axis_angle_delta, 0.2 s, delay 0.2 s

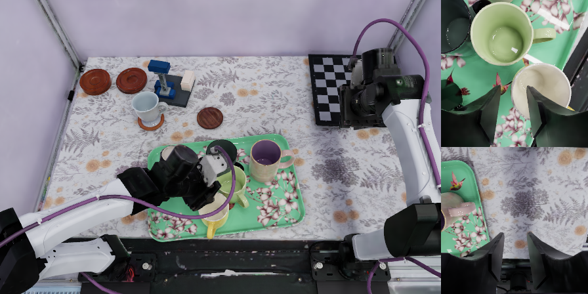R 302 -296 236, 48 1 -88, 0 -100 -1, 33. L 170 61 122, 32 -63 -71, -89 -46 0, 34. Camera -182 7 948, 51 2 -86, 0 -100 -3

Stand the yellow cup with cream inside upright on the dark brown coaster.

right position: 0.0 0.0 0.0; gripper: 3.4
left position: 0.1 -0.3 -1.8; rotation: 0.90 0.40 0.20 0.3; gripper: 3.3
